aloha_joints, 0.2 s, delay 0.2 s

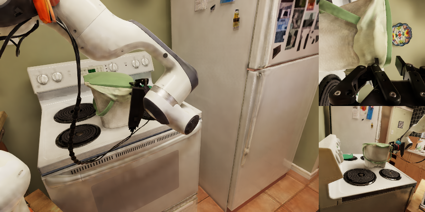R joints 14 13 -40 -132 91 74 -41, 525 62 197, 28 96 8, 19 -14 97, 38. Camera 5 -461 457, 73 54 -43, 57 -82 -5
[0.236, 0.224, -0.699, -2.306, 1.591, 1.296, -0.715, 0.43]

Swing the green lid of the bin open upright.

[0.251, 0.182, -0.701, -2.331, 1.593, 1.349, -0.682, 0.00]
